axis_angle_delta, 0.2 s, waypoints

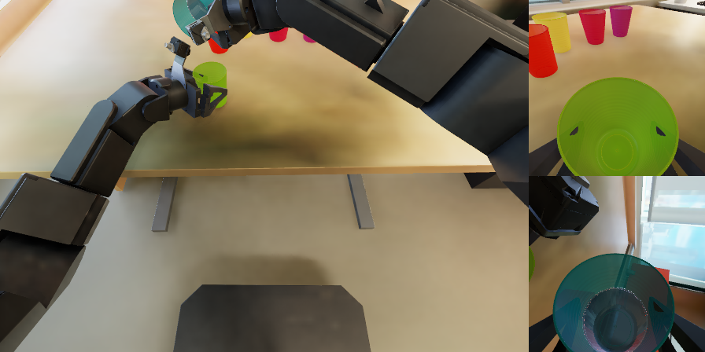R 714 150 188, 53 78 -33, 14 30 94, 67. L 675 148 46, 70 -63 -34, -66 -75 1, 66. Base. Camera 218 26 414, 51 0 -86, 1 -100 0

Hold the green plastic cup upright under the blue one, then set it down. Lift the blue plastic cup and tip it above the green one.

right position: -0.1 0.1 0.0; rotation: -0.55 -0.75 0.37 5.0; gripper: 6.2
left gripper: 6.0
base: 0.0 0.0 0.0
